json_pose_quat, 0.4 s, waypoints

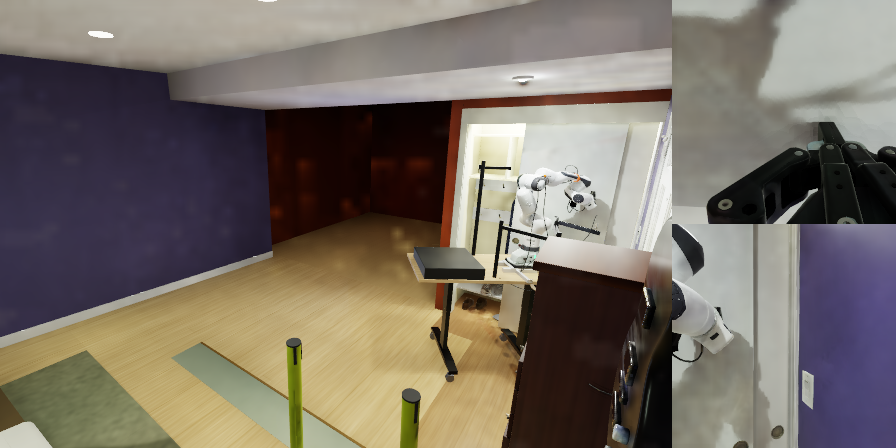R 168 -521 537, 63 -77 -13, 6 -13 99, 0. Camera -2634 1396 1067, 96 5 -26, 5 -100 0
{"arm": {"position": [0.168, -0.521, 0.537], "rotation": [0.616, 0.714, 0.241, 0.231], "gripper": 0.000}}

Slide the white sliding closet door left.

{"arm": {"position": [0.173, -0.516, 0.538], "rotation": [0.610, 0.706, 0.267, 0.242]}}
